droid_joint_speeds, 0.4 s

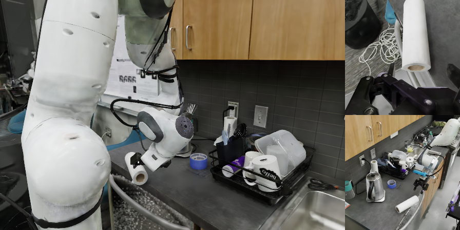R joints -6 15 33 -147 99 147 47, 372 298 87, 6 73 -68, 90 -33 -28, 89. Camera -99 -395 520, 65 72 -25, 74 -67 -1

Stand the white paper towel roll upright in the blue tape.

[0.01, 0.00, -0.01, 0.00, 0.00, 0.00, 0.00, 0.00]
